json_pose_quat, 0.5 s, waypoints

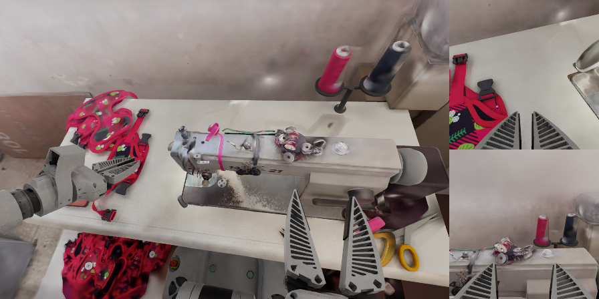R 436 -202 273, 96 -4 -27, -4 -100 -1, 68. L 553 261 80, 66 -25 -71, -36 -93 0, 15. Camera 355 -113 594, 44 18 -88, 13 -98 -14
{"right": {"position": [0.436, -0.202, 0.273], "rotation": [0.010, 0.796, -0.019, 0.605], "gripper": 0.068}, "left": {"position": [0.553, 0.261, 0.080], "rotation": [0.069, 0.909, -0.171, 0.374], "gripper": 0.015}}

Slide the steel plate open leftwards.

{"right": {"position": [0.464, -0.182, 0.268], "rotation": [0.016, 0.784, -0.024, 0.620], "gripper": 0.050}, "left": {"position": [0.539, 0.181, 0.062], "rotation": [0.091, 0.895, -0.203, 0.388], "gripper": 0.009}}
